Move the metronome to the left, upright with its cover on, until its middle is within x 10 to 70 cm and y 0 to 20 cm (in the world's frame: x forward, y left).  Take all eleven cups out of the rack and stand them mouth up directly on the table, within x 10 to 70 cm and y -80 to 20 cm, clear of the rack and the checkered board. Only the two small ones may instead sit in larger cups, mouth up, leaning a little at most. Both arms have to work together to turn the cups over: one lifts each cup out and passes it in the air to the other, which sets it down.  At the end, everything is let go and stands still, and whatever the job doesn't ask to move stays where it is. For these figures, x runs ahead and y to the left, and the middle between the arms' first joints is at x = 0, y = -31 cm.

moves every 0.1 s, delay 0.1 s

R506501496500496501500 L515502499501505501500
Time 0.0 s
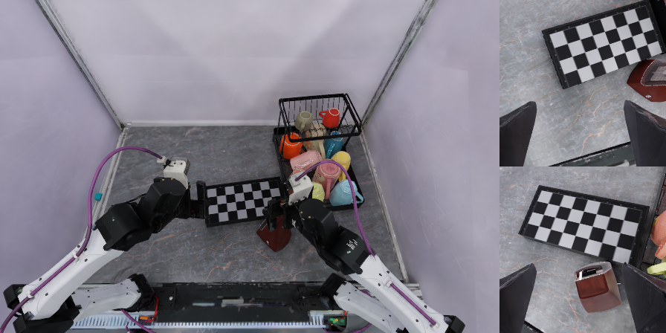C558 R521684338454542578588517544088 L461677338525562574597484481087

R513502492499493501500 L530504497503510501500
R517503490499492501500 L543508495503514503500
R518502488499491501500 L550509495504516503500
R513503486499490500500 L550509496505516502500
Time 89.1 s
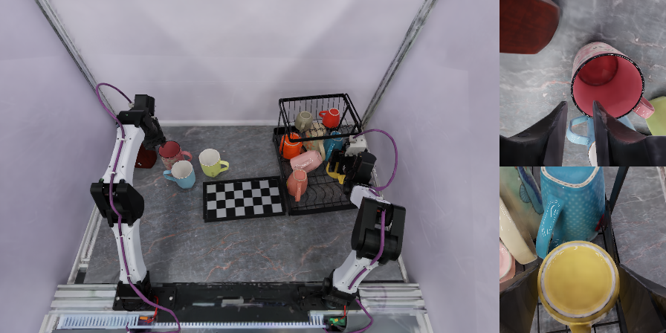C558 R593724405500538593600501500074 L413709408484589543591497541026

R494484493497500503490 L521458482508503480500
R489478489497500504490 L525449480511503476500
R484470479497500508490 L530451477512503474522
R482462472499500512490 L534455481514504473522
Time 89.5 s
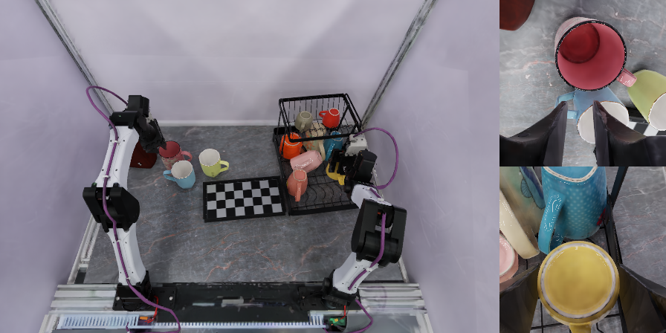C558 R592723403499543590600503499074 L419704402501590543591481538028

R484461476501499511490 L528464489513503478517
R483459473503499514490 L527469494512503479500
R483464470502499516490 L525472497512503480500
R482466464501499520490 L526474494511503480500
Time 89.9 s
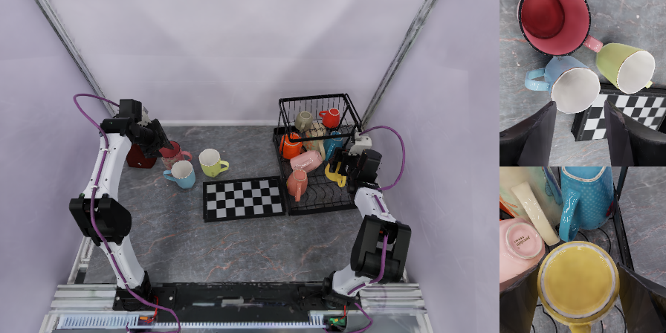C558 R589714396497544590599512498074 L427698395520586547586461535048

R486472471501499516490 L520473496511502484500
R481469475503500518490 L522469495513502483500
R473469477504500521490 L526468493514503481500
R471472478503500521490 L525472491512503481500
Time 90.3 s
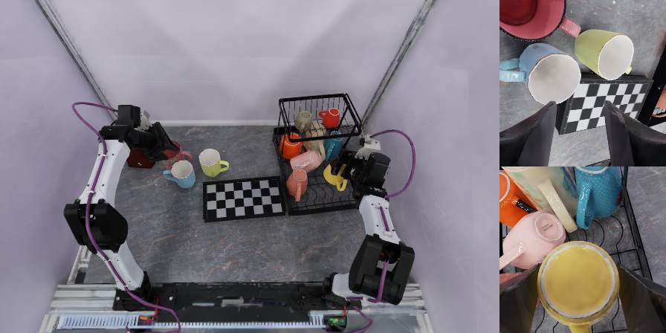C558 R586706388493543590597525495074 L433697392533581549579449532048

R464468479504500523490 L529470491513504479500
R460466483505500524490 L531469491514504477500
R462471485504500522490 L529471491513504479500
R456473486504499523490 L530470490513505478500
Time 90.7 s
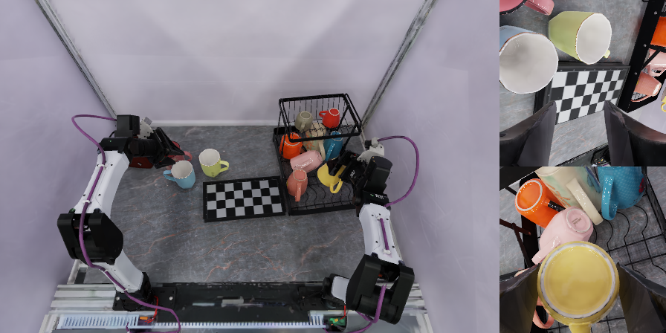C558 R579699383489540591590543493074 L439696387546573551570435530048

R456474486504500524490 L532467491514505477500
R460476488504500522490 L531470490513505478500
R459475488504501523490 L533469488513506478500
R460474490505503523490 L535467488515506477500
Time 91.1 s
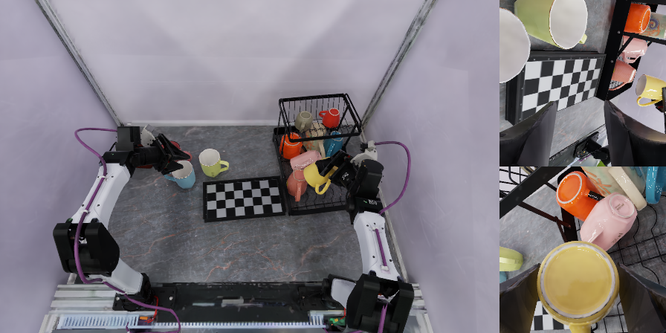C558 R566694379481536591580559494074 L446695382559561553557422526048

R463477492505503522490 L532468488514506478500
R461475493506503523490 L533467486514506477500
R461471495507504524490 L533465486515506477500
R466470497508504522490 L530467487515506479500
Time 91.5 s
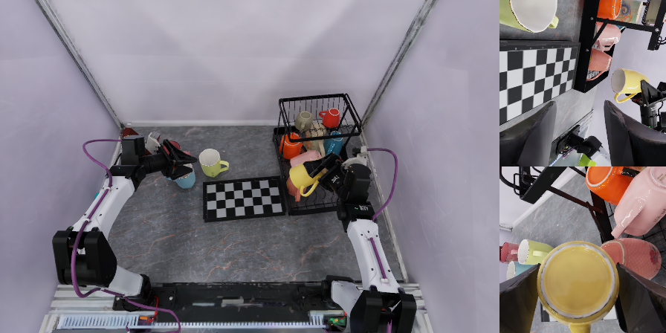C558 R554692375476533591568573491074 L454694378570547554542412522048

R463468497509504523490 L530466484515506478500
R462467497510504524490 L530464484516506477500
R466469498510505523490 L527466483515505478500
R463468497510504524490 L528463482516506478500
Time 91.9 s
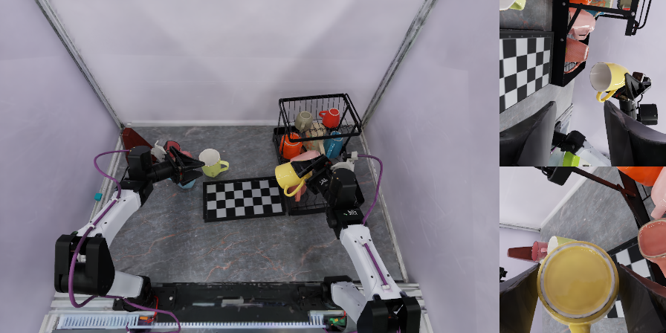C558 R541689373471529591554584491074 L463693373578531554526405517048

R464466498510504525490 L527460482517506477500
R467466499510504524490 L524460483517505478500
R464465498510504526490 L521468483514505482500
R464466499510504527490 L518478485511504486500
